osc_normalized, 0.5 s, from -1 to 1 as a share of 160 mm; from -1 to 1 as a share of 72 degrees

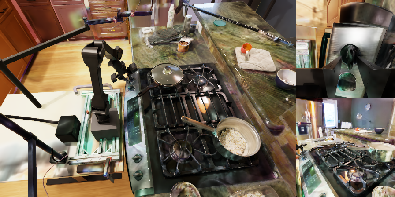R 298 -153 204, 2 -42 -91, 12 -90 42, 31. Camera -496 -200 1019, 60 -6 -80, -10 -99 0

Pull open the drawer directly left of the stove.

[0.039, 0.087, 0.135, -0.004, 0.008, 0.039, 0.29]
